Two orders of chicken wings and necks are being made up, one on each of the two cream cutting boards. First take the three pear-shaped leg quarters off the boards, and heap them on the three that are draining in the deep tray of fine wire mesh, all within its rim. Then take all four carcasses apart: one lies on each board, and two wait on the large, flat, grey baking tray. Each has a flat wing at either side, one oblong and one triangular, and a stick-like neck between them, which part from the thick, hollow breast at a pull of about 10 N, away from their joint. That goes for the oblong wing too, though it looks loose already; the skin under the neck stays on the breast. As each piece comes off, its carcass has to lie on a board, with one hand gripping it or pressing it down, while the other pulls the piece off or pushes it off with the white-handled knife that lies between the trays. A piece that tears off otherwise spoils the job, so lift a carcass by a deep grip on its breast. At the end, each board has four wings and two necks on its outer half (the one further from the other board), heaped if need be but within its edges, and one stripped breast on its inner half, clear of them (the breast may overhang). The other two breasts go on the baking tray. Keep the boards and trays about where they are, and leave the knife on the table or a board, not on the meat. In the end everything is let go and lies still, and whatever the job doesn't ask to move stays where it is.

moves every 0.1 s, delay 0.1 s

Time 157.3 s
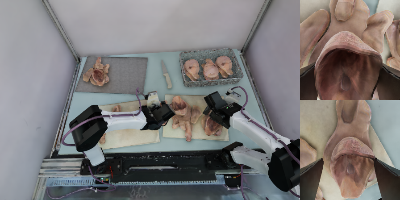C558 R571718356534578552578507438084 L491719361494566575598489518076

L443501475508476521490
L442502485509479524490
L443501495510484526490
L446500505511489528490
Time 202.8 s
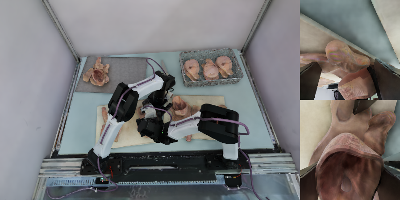C558 R482730356467557575593503538076 L486733369487598485578501437083

R504518483492494494490 L501497500
R504518483492494494490 L501497500
R504518483492494494490 L501497500
R504518483492494494490 L501498500
R504518483492494494490
R504518483492494494490
R504518483492494494490
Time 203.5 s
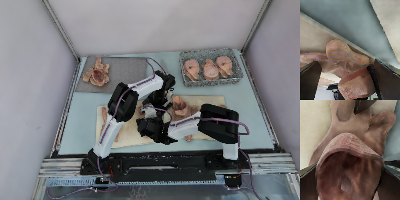C558 R482730356467557575593503538076 L486732369488598486578501437083

R504518483492494494490
R504518483492494494490 L499499500499500500460
R504518483492494494490 L499499500499500500460
R504518483492494494490 L499499500500500501466
R505518483492494494490 L498499501500500501482
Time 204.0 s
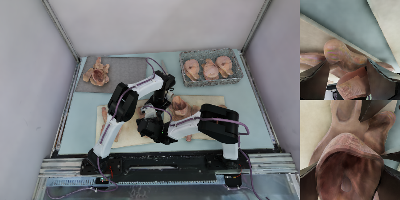C558 R481730356467557575593503538076 L487732369488598485578500438057

R505518483492494494490 L498499501500500501482
R505518483492494494490 L498499501500500501482
R503518481491494494490 L507499517507500497490
R501518479491493495490 L517498532513500492490
R496518474489491496490 L528497550520500487490
R492519469488489497490 L539495567527499483490
R489519465486487498490 L554494594538498476490
R485520461485485499490 L569492620548497469490
